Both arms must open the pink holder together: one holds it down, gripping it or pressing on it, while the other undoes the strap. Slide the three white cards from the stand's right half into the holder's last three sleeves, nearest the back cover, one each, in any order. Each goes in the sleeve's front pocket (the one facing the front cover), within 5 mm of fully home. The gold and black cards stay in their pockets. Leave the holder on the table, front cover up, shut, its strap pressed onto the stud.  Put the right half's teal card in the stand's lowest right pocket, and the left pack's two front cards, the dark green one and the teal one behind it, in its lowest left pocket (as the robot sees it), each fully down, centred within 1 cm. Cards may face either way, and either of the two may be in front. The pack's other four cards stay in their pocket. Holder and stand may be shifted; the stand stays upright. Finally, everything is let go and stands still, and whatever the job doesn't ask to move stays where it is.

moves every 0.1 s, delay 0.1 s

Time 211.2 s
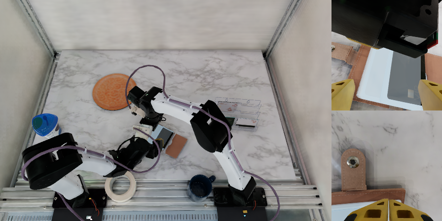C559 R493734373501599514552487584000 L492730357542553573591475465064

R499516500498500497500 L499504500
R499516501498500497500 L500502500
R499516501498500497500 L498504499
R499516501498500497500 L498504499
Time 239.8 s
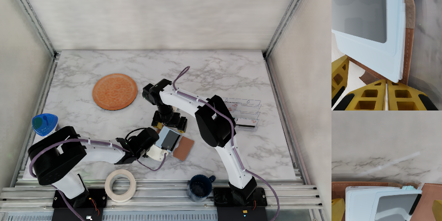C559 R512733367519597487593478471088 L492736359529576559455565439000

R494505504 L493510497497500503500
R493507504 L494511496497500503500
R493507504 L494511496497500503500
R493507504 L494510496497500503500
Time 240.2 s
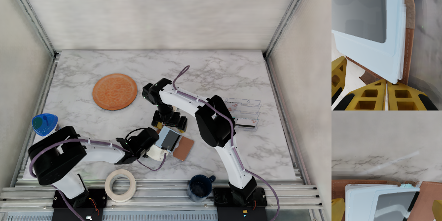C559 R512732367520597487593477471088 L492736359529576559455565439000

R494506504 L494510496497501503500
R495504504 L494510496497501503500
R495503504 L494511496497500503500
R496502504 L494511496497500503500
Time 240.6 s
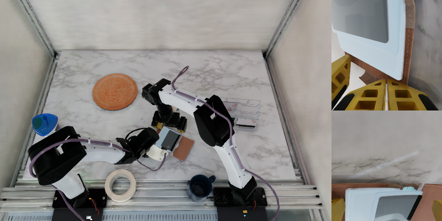C559 R512733367520597486593477471088 L492736359529576559455565439000

R496502504 L494510496497500503500
R495502503 L494510496497500503500
R495502502 L494510496497501503500
R496501501 L494510496497500503500
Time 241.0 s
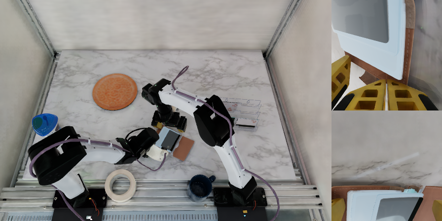C559 R511734368520597488593477471088 L492736359529576559455565439000

R497501500 L494511496497500503500
L494510496497500503500
L494511496497500503500
R499500498 L494511496497500503500
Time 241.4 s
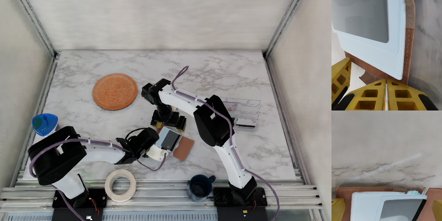C559 R511734368519598489593479471088 L492736359529576559455565439000

R500500498 L494511496497500503500
R500500498 L494510496497500503500
R500500498 L494511496497500503500
R500500498 L494510496497500503500
R500500498499500500480 L494511496497500503500
R500500498499500500480 L494511496497500503500
R500500498499500500490 L494511496497500503500
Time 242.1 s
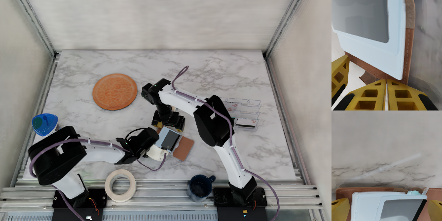C559 R511734368519598489593479471074 L492736359529576559455565439000

L494511496497501503500
L494510496497500503500
L494510496497500503500
L494510496497500503500
L494511496497500503500
L494511496497500503500
L494511496497500503500
L494510496497500503500
L494510496497500503500
L494511496497500503500
L494511496497501503500
R501501499 L494510496497501503500
R500501499 L494510496497500503500
R500502499 L494511496497500503500
R500502499 L494511496497500503500
L494511496497501503500
L494511496497500503500
L494510496497500503500
L494510496497500503500
L494511496497501503500
L494511496497500503500
L494510496497500503500
L494511496497500503500
R500501500499500500494 L494510496497500503500
R501501500499500500494 L494510496497501503500
L494510496497500503500
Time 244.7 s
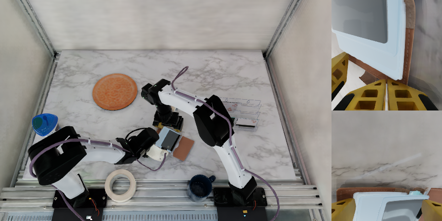C559 R510734368518598488593479471065 L492736359529576559455565439000

L494510496497500503500
L494510496497501503500
L494511496497500503500
L494511496497500503500
L494510496497500503500
L494510496497501503500
L494511496497500503500
L494511496497500503500
L494510496497500503500
L494510496497501503500
L494511496497500503500
R501498499500500500495 L494511496497501503500
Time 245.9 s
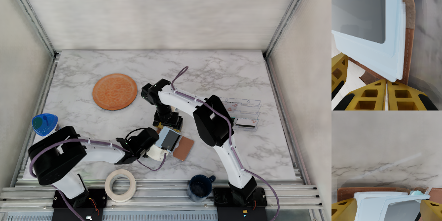C559 R510734368518598488593479471063 L492736359529576559455565439000

R500496499501499500495 L494511496497500503500
R501494499501498500500 L494510496497500503500
R502492500502497501500 L494510496497500503500
R503489501502496501500 L494510496497500503500
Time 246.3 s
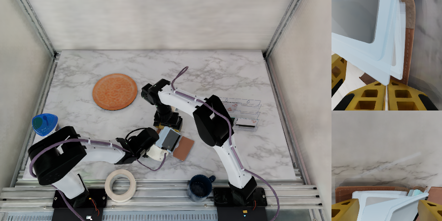C559 R510734368519597487593478471058 L492736359529576559455565439000

R504487501503494502500 L494511496497501503500
R504487501503495502500 L494511496497500503500
R503487501503495502500 L494510496497500503500
R503487501503495501500 L494510496497500503500
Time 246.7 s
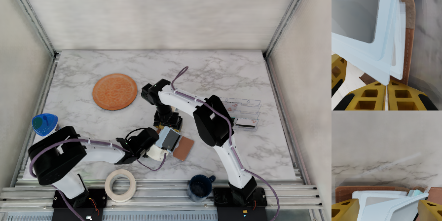C559 R510734368518597487594479472058 L492736359529576559455565439000

R503487501503495501500 L494510496497501503500
R503487501503496501500 L494511496497501503500
R504487501503496501500 L494511496497500503500
R503488501502497501500 L494510496497500503500
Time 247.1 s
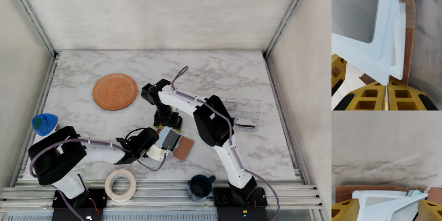C559 R510734368518598488594479473058 L492736359529576559455565439000

R502489501502498501500 L494510496497500503500
R500491502 L494510496497500503500
R499493502 L494511496497500503500
R499495503 L494511496497500503500
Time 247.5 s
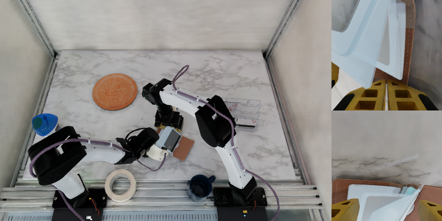C559 R511732367519598489595479476058 L492736359529576559455565439000

R498498503 L494510496497500503500
R498500504 L494510496497500503500
R497500504 L494511496497500503500
R497500503 L494511496497501503500
